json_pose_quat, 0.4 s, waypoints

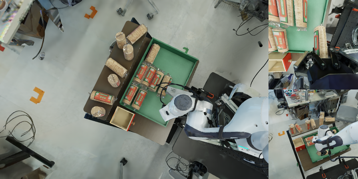R 464 118 139, -12 5 -99, -96 -24 10, 55. Camera 655 237 1225, 6 -11 -99, -85 -52 0
{"arm": {"position": [0.464, 0.118, 0.139], "rotation": [0.016, 0.785, -0.615, -0.064], "gripper": 0.055}}

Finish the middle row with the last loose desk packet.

{"arm": {"position": [0.480, 0.010, 0.098], "rotation": [0.186, 0.722, -0.636, 0.198], "gripper": 0.016}}
